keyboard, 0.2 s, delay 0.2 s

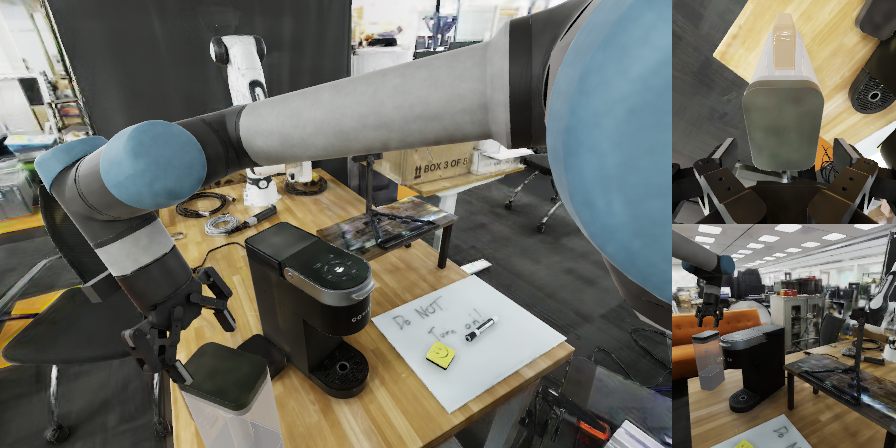R -190 373 310, 35 93 -14, 36 0 93, 85. Camera 682, -2 49 87, 100 3 0

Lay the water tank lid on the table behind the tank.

-
